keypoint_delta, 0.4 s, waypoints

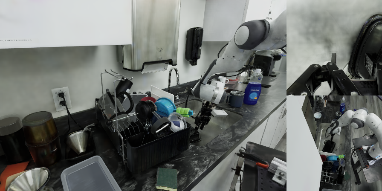R 385 584 896, -27 96 -6, -82 -26 -50, 52. Camera 622, 0 35 94, 100 1 0

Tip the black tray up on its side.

R459505502487496516498500514
